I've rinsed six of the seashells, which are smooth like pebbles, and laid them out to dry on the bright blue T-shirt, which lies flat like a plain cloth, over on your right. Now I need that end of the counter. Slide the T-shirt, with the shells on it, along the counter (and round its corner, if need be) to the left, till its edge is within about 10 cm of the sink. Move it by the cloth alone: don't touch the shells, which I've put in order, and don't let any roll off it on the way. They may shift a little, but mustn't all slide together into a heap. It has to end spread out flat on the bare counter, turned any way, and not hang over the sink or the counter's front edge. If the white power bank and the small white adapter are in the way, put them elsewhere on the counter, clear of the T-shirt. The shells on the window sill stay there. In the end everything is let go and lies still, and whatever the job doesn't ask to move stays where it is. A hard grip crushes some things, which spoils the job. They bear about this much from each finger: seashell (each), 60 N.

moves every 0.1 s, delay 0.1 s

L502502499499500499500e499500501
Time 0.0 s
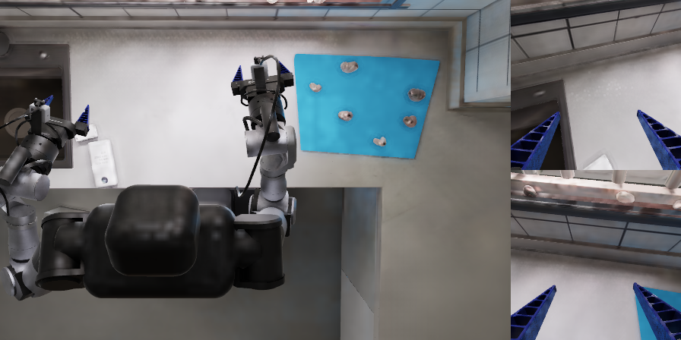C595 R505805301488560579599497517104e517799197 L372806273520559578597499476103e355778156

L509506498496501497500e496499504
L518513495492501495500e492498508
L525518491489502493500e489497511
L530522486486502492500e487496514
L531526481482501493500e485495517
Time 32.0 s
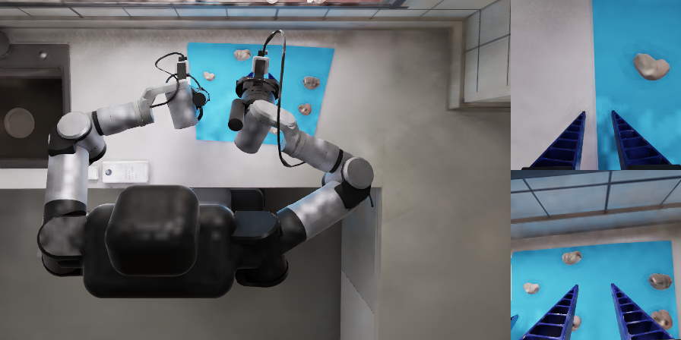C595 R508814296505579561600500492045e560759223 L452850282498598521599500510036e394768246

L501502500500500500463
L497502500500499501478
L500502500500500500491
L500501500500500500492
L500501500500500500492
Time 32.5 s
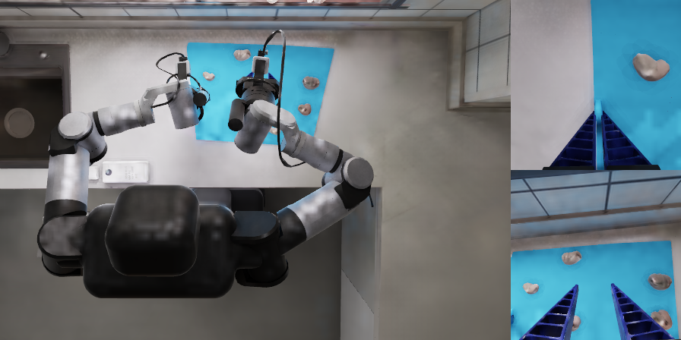C595 R508814296505579561600500492045e560759223 L452851282497598521599500510009e394768246

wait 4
L493499499
L487498499
L476498499
L469499498
L466500498
L466500497
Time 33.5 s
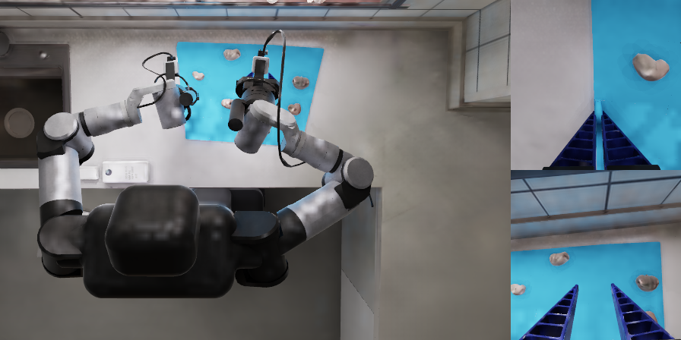C595 R507814296505579561600500492045e560759223 L442851282498598521599500510009e385767245

L464500497
L464500497
L465500497
L465500497
L464500497
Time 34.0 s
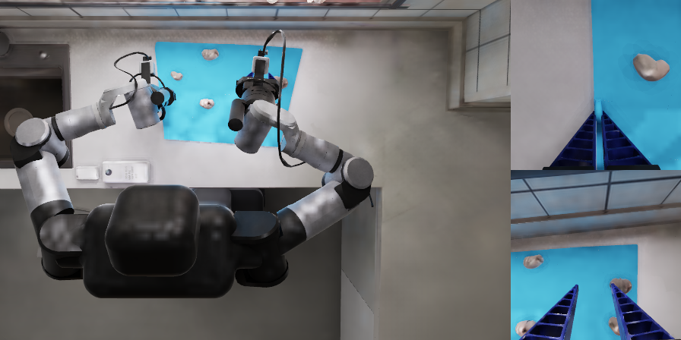C595 R507814296505579561600500492045e560759223 L425851282498598521599500510009e370765241

L464500497
L464500497499499500492
L464500497
L463499497
L464499497
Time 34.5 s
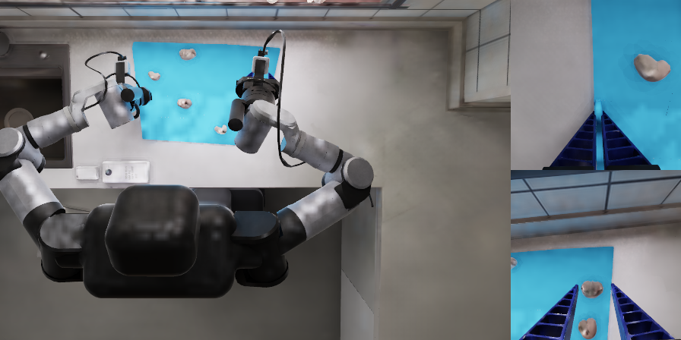C595 R507814296505579561600500492045e560759223 L408851282498598521599500511009e357761236

L465500497
L465500497
L464499497
L463499498
L465500498
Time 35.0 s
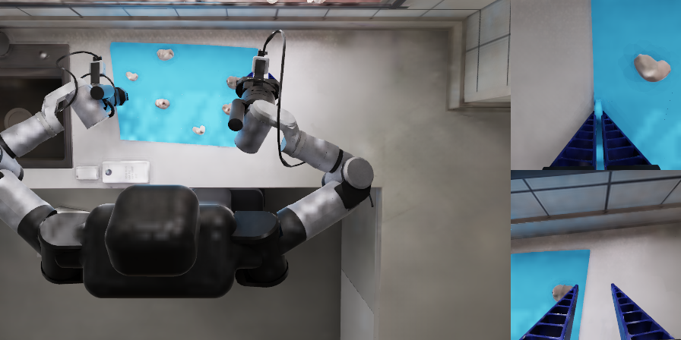C595 R507814296505579561600500492045e560759223 L389851281498598520599499510009e346755228

L467500498
L476500499
L480499499
L482499499
L482500499
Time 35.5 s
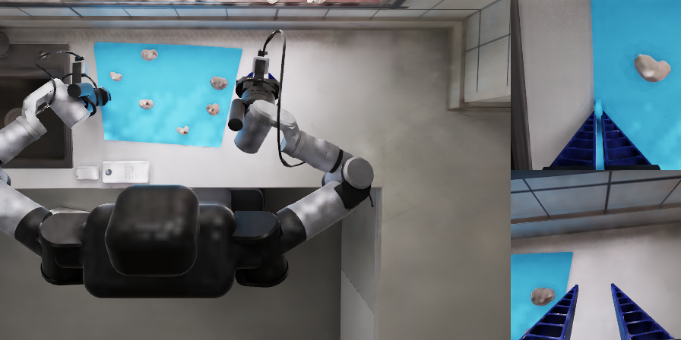C595 R507814296505579561600500492045e560759223 L376851281498598520599499510009e341751224

L486500500500498501492
L488499500
L490499500
L491499500
L492499499
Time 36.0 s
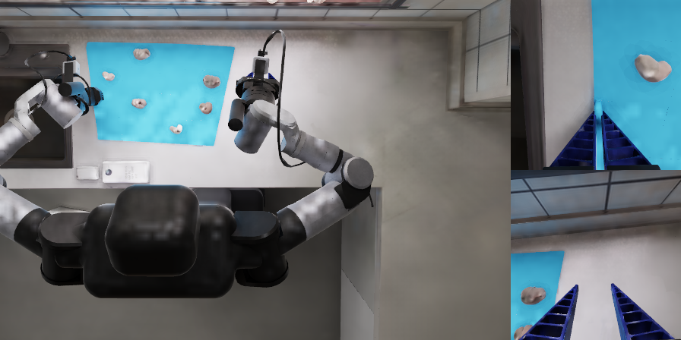C595 R507814296505579561600500492045e560759223 L371851281498598520599500512009e339750222

L492500499
L492500500
L491499500
L493499500
L496500499500500500522
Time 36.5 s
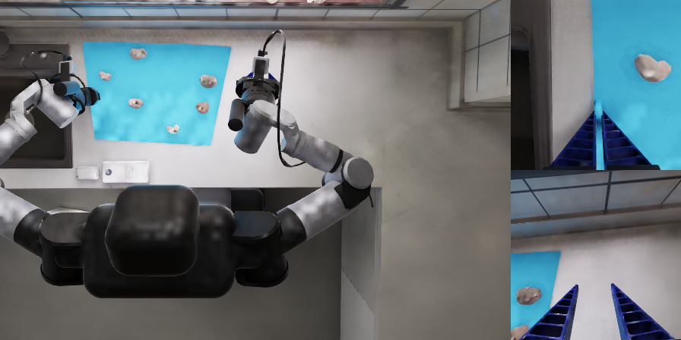C595 R507814296505579561600500492045e560759223 L369851281498598520599500512009e339749221

L498500499500500500522
L499499500500500500515
L503499500
L503499500
L502499500
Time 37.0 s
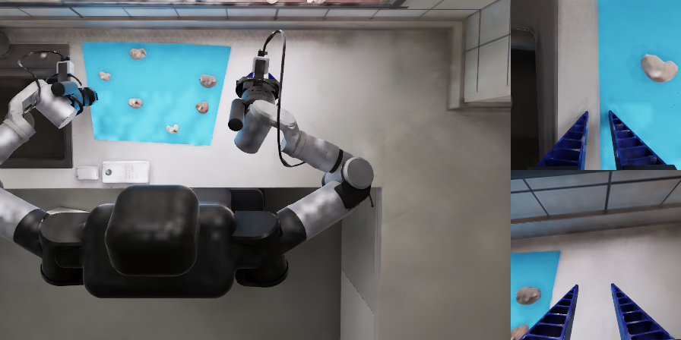C595 R507814296505579561600500492045e560759223 L367851281497598520599501512029e338749221

hold
hold
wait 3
L499490501500500500508
L497479500500500500508
L494467502501500501515
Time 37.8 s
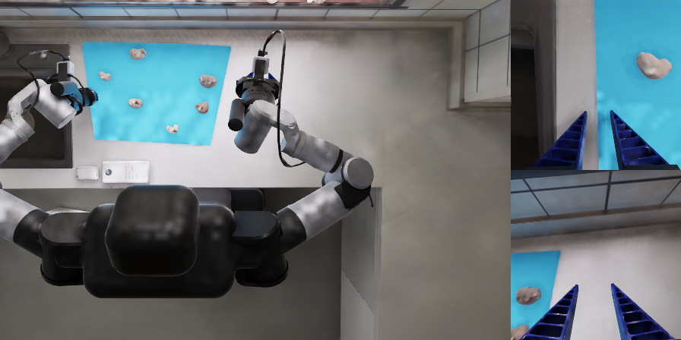C595 R507814296505579561600500492045e560759223 L368848280498598520599500512034e338747220

L494462501500500501511
L496466502500500500513
L496472502501500500508
L497485501
L498495501
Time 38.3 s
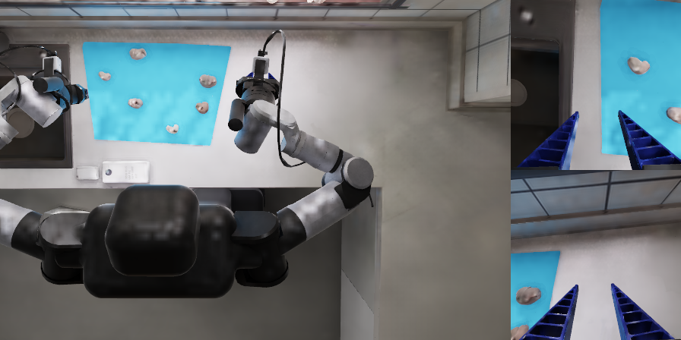C595 R507814296505579561600500492045e560759223 L365832281498598520599500512054e335738218

hold
hold
hold
hold
hold
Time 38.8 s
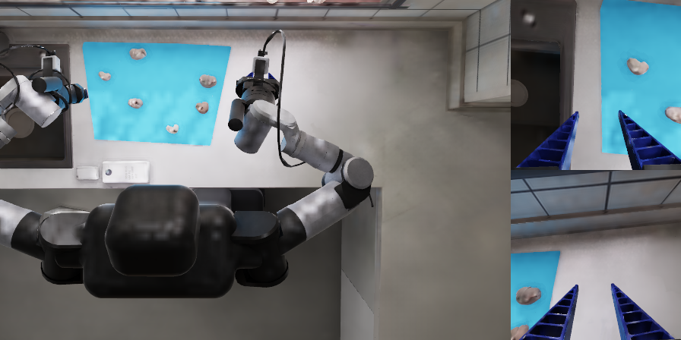C595 R507814296505579561600500492045e560759223 L365832281498598521599500512054e335737218

hold
hold
hold
hold
hold
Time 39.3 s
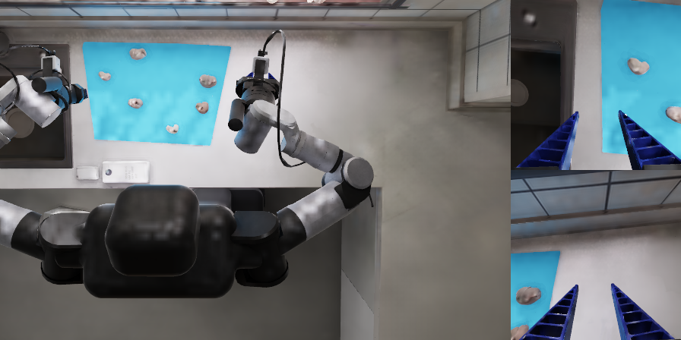C595 R507814296505579561600500492045e560759223 L365832281498598521599500512054e335737218

hold
hold
hold
hold
hold
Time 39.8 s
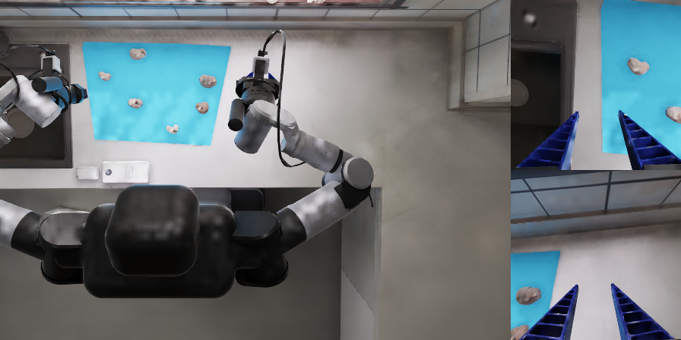C595 R507814296505579561600500492045e560759223 L365832281498598521599500512054e335737218

done
